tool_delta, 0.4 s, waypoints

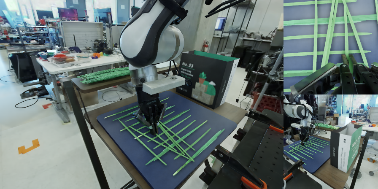R 58 334 376, 23 93 -30, -80 0 -60, 9. Camera 361, 2 46 89, 100 -4 0

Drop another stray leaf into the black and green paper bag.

R507498488500500500491
